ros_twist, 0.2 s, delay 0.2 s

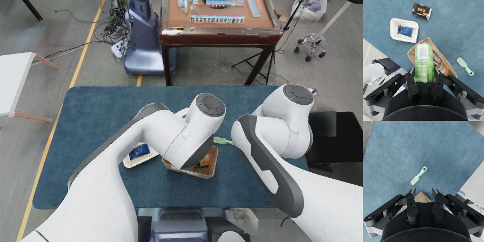R 454 -296 243, 1 0 -100, -85 -52 -1, 47. L 388 -46 260, -8 12 -99, 58 -80 -14, 55. Camera 241 -22 890, 40 0 -92, 1 -100 1

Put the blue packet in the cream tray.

right_twist: {linear: {x: -0.001, y: -0.001, z: 0.000}, angular: {x: 0.00, y: -0.01, z: -0.01}}
right_gripper: {position: 0.048}
left_twist: {linear: {x: -0.001, y: -0.002, z: -0.001}, angular: {x: 0.00, y: 0.00, z: 0.00}}
left_gripper: {position: 0.015}
